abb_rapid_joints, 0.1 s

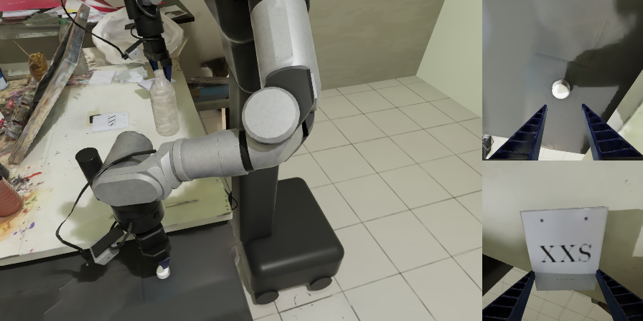R joints -10 -80 31 -124 -70 67 -72, 203 -310 146, -1 16 -99, 39 -91 -15, 84. L joints -12 53 -20 -91 53 78 54, 280 371 58, 0 -1 -100, 31 -95 1, 50. Camera 206 807 701, -19 -73 -66, -97 26 0
T_ROB_R: MoveAbsJ [-9.7,-80.3,31.4,-124.3,-69.9,67.2,-71.6], vmax, fine, tool0;
T_ROB_R: g_MoveTo 84.4;
T_ROB_L: MoveAbsJ [-12.3,53.5,-20.3,-91.3,53.0,78.2,53.8], vmax, fine, tool0;
T_ROB_L: g_MoveTo 50.3;

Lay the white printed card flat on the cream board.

T_ROB_R: MoveAbsJ [-14.3,-71.5,38.7,-122.9,-56.0,75.0,-64.6], vmax, fine, tool0;
T_ROB_R: g_MoveTo 73.4;
T_ROB_L: MoveAbsJ [-12.8,52.5,-21.0,-88.9,52.3,76.9,54.8], vmax, fine, tool0;
T_ROB_L: g_MoveTo 49.9;
